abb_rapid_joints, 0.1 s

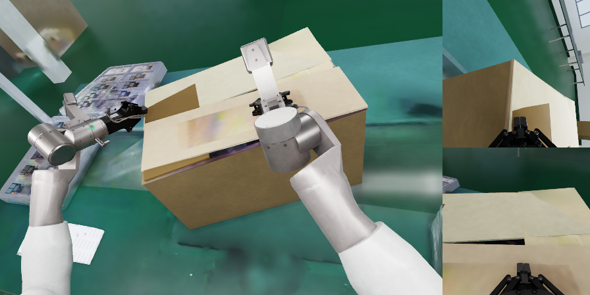R joints 47 19 -39 -91 54 50 -29, 644 -41 305, 85 32 -43, 35 -94 -1, 0. L joints -33 27 -3 -89 -114 37 55, 638 318 298, 86 -27 -44, 28 -47 84, 0. Camera 147 -209 759, 56 40 -73, 24 -92 -32
T_ROB_R: MoveAbsJ [47.3,18.5,-39.4,-90.7,54.2,49.6,-28.8], vmax, fine, tool0;
T_ROB_R: g_MoveTo 0.0;
T_ROB_L: MoveAbsJ [-32.7,27.3,-2.7,-88.8,-114.3,37.4,55.3], vmax, fine, tool0;
T_ROB_L: g_MoveTo 0.0;

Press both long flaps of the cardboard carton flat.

T_ROB_R: MoveAbsJ [47.4,18.5,-39.6,-90.0,54.5,50.3,-28.3], vmax, fine, tool0;
T_ROB_L: MoveAbsJ [-32.9,29.3,-3.1,-91.1,-114.7,40.0,54.7], vmax, fine, tool0;
T_ROB_L: g_MoveTo 0.3;
